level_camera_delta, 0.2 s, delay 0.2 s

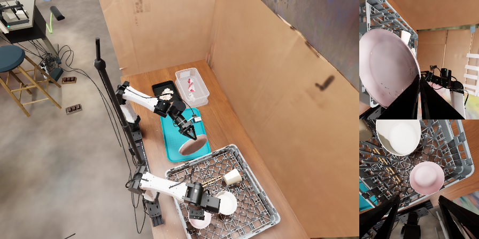R 91 1038 141, 14 99 -3, -12 -1 -99, 71. L 78 955 473, 64 31 -71, 17 -95 -27, 3. Camera 1277, 0 85 53, 100 0 0

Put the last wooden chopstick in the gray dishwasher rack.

R496493496501499499501 L526485387502509500497
